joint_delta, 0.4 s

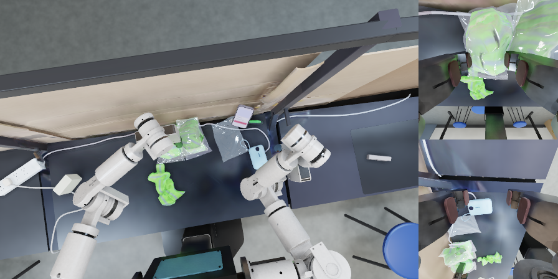R joints 152 -108 -62 -99 120 -142 -142, 346 -435 127, -2 2 -100, -100 3 2, 101. L joints -153 -111 148 -54 -51 107 -66, 499 56 85, -13 -1 -99, 0 -100 1, 92. Camera 398 -116 1446, 7 -2 -100, -17 -99 0

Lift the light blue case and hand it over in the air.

R502501500503500501501500 L478496488499488520495510
